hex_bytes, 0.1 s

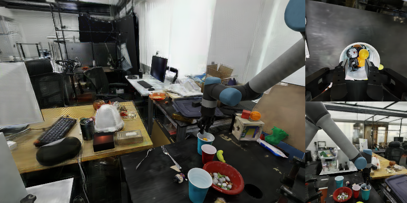R 306 461 724, 1 100 -1, 86 0 51, 34. Camera 619, 1 37 93, 100 -2 0

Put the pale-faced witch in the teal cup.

7C56F68377CB7BE70D9A7
